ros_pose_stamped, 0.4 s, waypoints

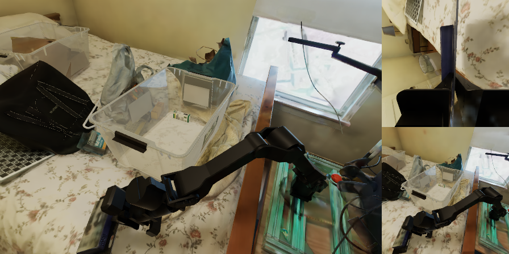R 484 404 146, 72 33 -61, -54 -27 -79, 1. Camera 228 558 703, 29 -71 -64, -90 -44 8
pose: {position: {x: 0.4835, y: 0.4036, z: 0.1464}, orientation: {x: -0.760, y: 0.476, z: -0.242, w: 0.372}}
gripper: {position: 0.0011}

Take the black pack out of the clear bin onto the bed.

pose: {position: {x: 0.4857, y: 0.3963, z: 0.0780}, orientation: {x: -0.746, y: 0.493, z: -0.253, w: 0.371}}
gripper: {position: 0.0000}
